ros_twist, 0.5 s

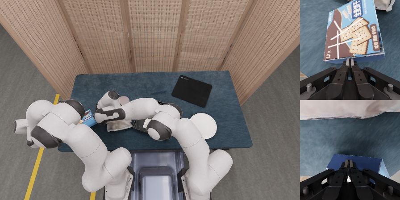R 411 466 85, -4 57 -82, -100 -7 -1, 2. L 311 644 92, 33 -47 -82, -84 -55 -3, 1. Camera -126 28 1239, 50 2 -86, 3 -100 -1

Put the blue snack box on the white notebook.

right_twist: {linear: {x: 0.002, y: -0.003, z: 0.030}, angular: {x: 0.00, y: 0.00, z: 0.00}}
right_gripper: {position: 0.001}
left_twist: {linear: {x: 0.002, y: -0.003, z: 0.030}, angular: {x: 0.00, y: 0.01, z: 0.01}}
left_gripper: {position: 0.000}
